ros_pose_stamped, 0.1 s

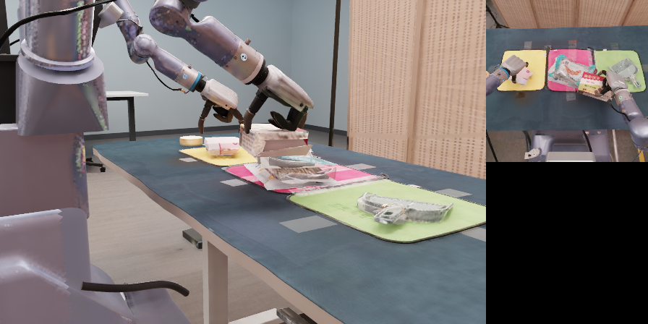R 370 -134 133, 13 80 -59, 98 -19 -4, 94, tips -43 68 133, -52 152 134, -60 80 103, -62 71 73, -74 69 56. L 457 275 76, -2 -3 -100, 92 -40 -1, 99, tips 4 60 143, 13 149 149, 30 78 108, 41 74 87, 54 72 71. Camera -102 -858 246, 48 85 -20, 87 -49 0
right_pose: {position: {x: 0.3699, y: -0.1343, z: 0.1328}, orientation: {x: -0.692, y: -0.562, z: -0.339, w: 0.301}}
right_gripper: {position: 0.0942}
right_thumb: {thumb_x: -0.0432, thumb_y: 0.0685, thumb_z: 0.1326}
right_index: {index_x: -0.0523, index_y: 0.1522, index_z: 0.1341}
right_middle: {middle_x: -0.0595, middle_y: 0.0805, middle_z: 0.1031}
right_ring: {ring_x: -0.0623, ring_y: 0.0707, ring_z: 0.0732}
right_little: {little_x: -0.0743, little_y: 0.0689, little_z: 0.0557}
left_pose: {position: {x: 0.4573, y: 0.2747, z: 0.0760}, orientation: {x: 0.837, y: 0.548, z: -0.016, w: 0.006}}
left_gripper: {position: 0.0989}
left_thumb: {thumb_x: 0.0041, thumb_y: 0.0601, thumb_z: 0.1429}
left_index: {index_x: 0.0131, index_y: 0.1490, index_z: 0.1495}
left_middle: {middle_x: 0.0297, middle_y: 0.0783, middle_z: 0.1081}
left_ring: {ring_x: 0.0414, ring_y: 0.0735, ring_z: 0.0872}
left_little: {little_x: 0.0544, little_y: 0.0717, little_z: 0.0707}

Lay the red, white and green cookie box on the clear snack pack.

right_pose: {position: {x: 0.3852, y: -0.1121, z: 0.1350}, orientation: {x: -0.691, y: -0.563, z: -0.340, w: 0.300}}
right_gripper: {position: 0.0484}
right_thumb: {thumb_x: -0.0432, thumb_y: 0.0683, thumb_z: 0.1327}
left_pose: {position: {x: 0.4574, y: 0.2745, z: 0.0760}, orientation: {x: 0.837, y: 0.548, z: -0.016, w: 0.006}}
left_gripper: {position: 0.1028}
left_thumb: {thumb_x: 0.0041, thumb_y: 0.0606, thumb_z: 0.1427}
left_index: {index_x: 0.0132, index_y: 0.1488, index_z: 0.1495}
